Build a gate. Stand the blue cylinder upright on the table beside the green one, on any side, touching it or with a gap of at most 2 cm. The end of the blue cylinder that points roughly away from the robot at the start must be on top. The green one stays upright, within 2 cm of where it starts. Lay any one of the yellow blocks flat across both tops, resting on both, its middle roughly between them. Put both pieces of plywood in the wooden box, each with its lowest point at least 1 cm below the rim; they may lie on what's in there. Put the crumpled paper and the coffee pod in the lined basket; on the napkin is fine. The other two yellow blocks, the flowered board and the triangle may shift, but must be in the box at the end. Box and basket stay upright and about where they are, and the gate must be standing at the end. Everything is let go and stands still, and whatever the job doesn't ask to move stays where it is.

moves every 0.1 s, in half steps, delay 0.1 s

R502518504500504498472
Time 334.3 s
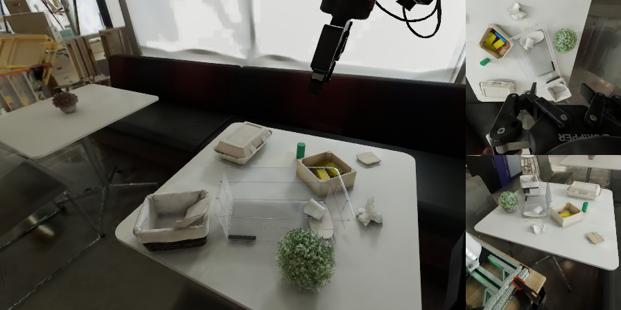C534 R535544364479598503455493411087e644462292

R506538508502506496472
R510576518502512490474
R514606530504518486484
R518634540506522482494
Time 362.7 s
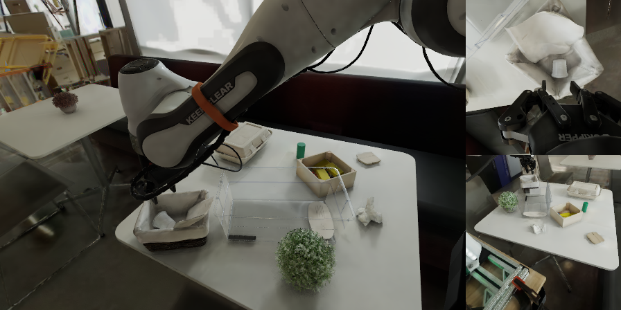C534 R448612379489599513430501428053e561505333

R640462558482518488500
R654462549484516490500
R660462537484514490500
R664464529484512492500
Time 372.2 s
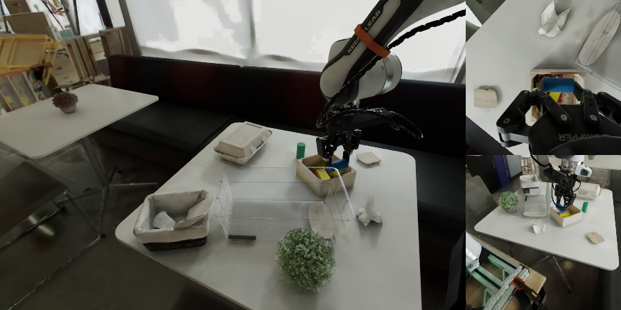C534 R572620410504599485406498467060e605474342

R512458570502500496490
R514452594502500498490
R518454628504500498490
R525462654506500498490
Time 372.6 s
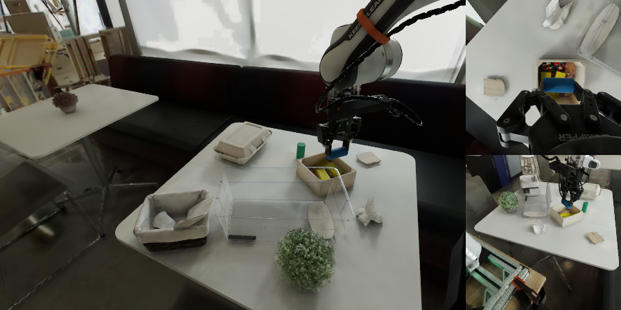C534 R573613419502599487405498468060e606474342

R525500670508500498490
R525538676508500498490
R521584668506500498490
R517614662506500500490
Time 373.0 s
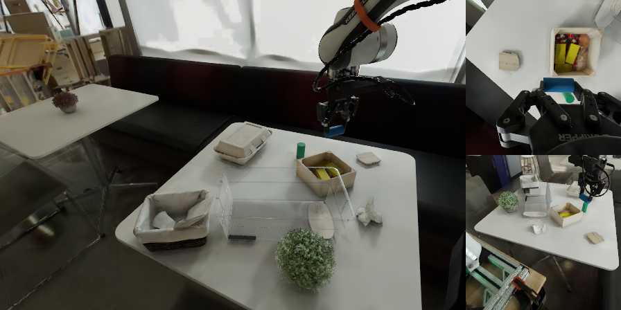C534 R577608441501600494405499468060e607479349

R509628648506500500490
R502632638508500502490
R496620610508500502490
R490606584506500502490
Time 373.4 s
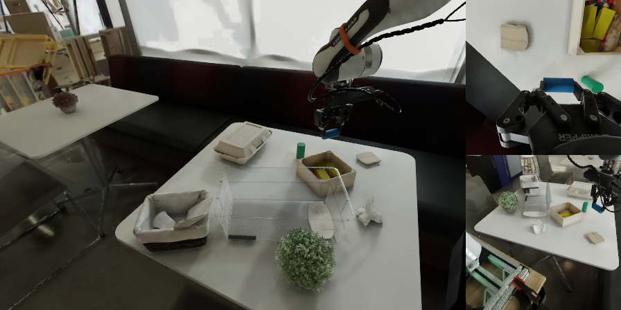C534 R581623459501600497405500469060e604493363

R488586558
R484568540
R486552530
R486542524
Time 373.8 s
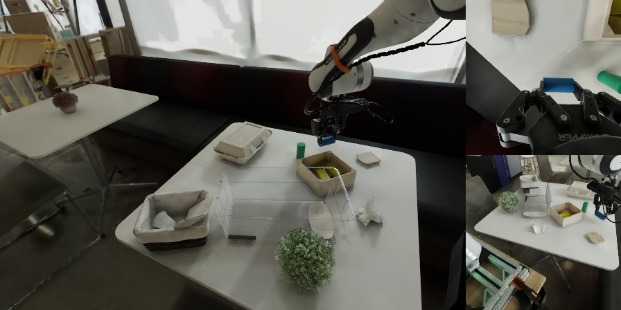C534 R582634465502600499405501469060e602503369

R488532520
R490524518
R490520516
R490518516
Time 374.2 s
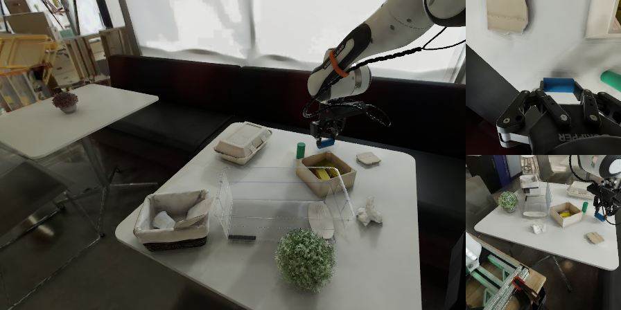C534 R581637466502600499405501468060e602505370

R490518516
R490520516
R492518514
R496516510
R498508506
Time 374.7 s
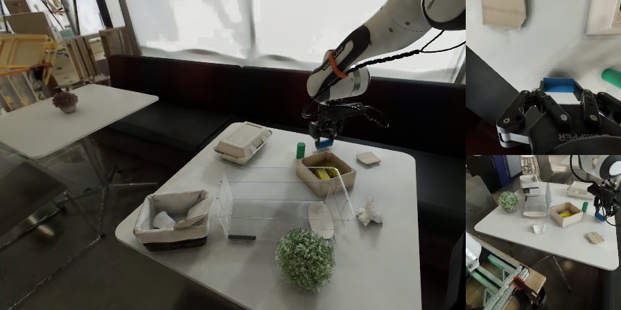C534 R580638467500600499405500469060e602507371

hold
hold
R500496498
R500498496
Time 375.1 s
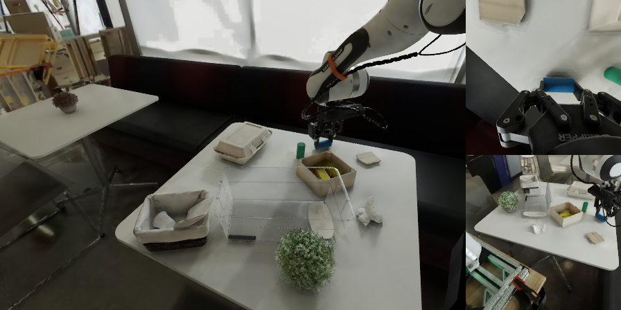C534 R580639468500600500405500469060e603509372

R500498496
R500498496
R502498496
R502498496
R502498496
R502498496
R502498496500500500520
R502498496500500500520
R502498496500500500520
